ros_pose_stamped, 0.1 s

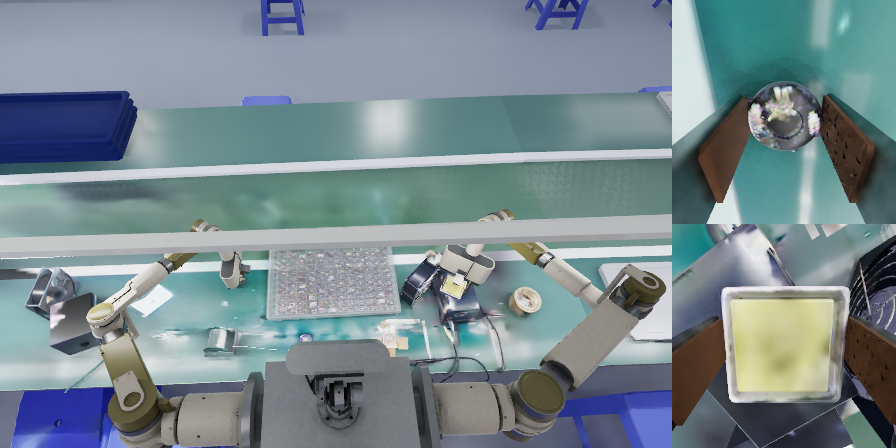R 429 -411 133, -18 11 -98, 51 86 0, 71. L 533 350 28, 0 0 -100, -100 0 0, 43. Camera -106 8 1372, 54 -2 -84, -4 -100 0
right_pose: {position: {x: 0.4292, y: -0.4114, z: 0.1326}, orientation: {x: -0.264, y: -0.959, z: -0.027, w: 0.102}}
right_gripper: {position: 0.0712}
left_pose: {position: {x: 0.5329, y: 0.3497, z: 0.0276}, orientation: {x: 0.705, y: -0.709, z: -0.001, w: 0.000}}
left_gripper: {position: 0.0435}

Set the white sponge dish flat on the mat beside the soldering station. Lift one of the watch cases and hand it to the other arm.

right_pose: {position: {x: 0.4291, y: -0.4114, z: 0.1354}, orientation: {x: -0.265, y: -0.958, z: -0.028, w: 0.102}}
right_gripper: {position: 0.0677}
left_pose: {position: {x: 0.5327, y: 0.3498, z: 0.0334}, orientation: {x: 0.707, y: -0.707, z: -0.001, w: 0.001}}
left_gripper: {position: 0.0394}
